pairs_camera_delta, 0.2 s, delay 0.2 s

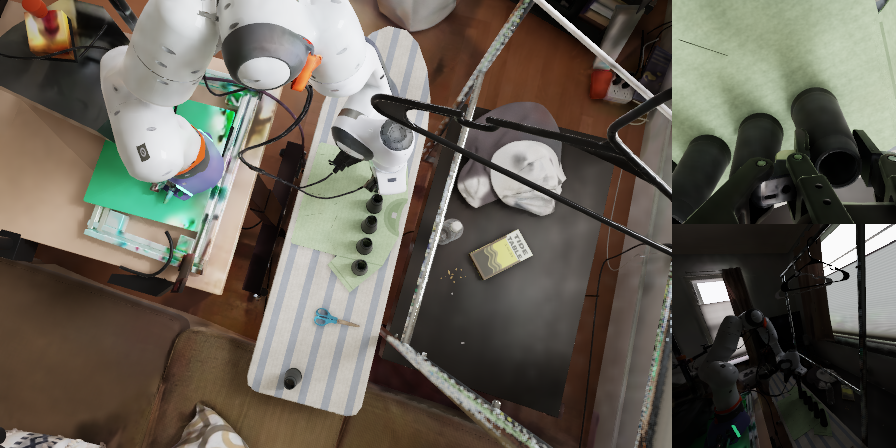R 122 -129 1233, 0 15 99, 63 -77 12, 32. Camera 1425, 0 -16 -99

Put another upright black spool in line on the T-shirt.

position x=+6 y=+2 z=+9 rotation rx=-0.2 ry=+0.0 rz=+0.6 grip=-32
